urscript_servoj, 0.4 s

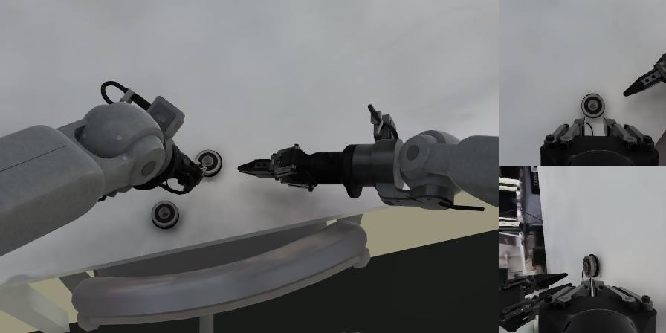R joints 2 45 -89 72 149 -18 -29, 511 -51 43, 34 84 -42, -16 -39 -91, 6. L joints -22 -64 90 -82 -96 36 -10, 524 25 63, 24 -29 -93, -76 -65 0, 29. Camera 119 26 1093, 35 -8 -93, -22 -98 0
servoj([0.0338, 0.7915, -1.5612, 1.2552, 2.6045, -0.3072, -0.5113]) # right
rq_move(238) # right
servoj([-0.3922, -1.1240, 1.5792, -1.4286, -1.6677, 0.6202, -0.1684]) # left
rq_move(174) # left

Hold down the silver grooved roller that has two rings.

servoj([0.0335, 0.7902, -1.5589, 1.2558, 2.6039, -0.3075, -0.5088]) # right
rq_move(240) # right
servoj([-0.3887, -1.1339, 1.5725, -1.4259, -1.7421, 0.6197, -0.2349]) # left
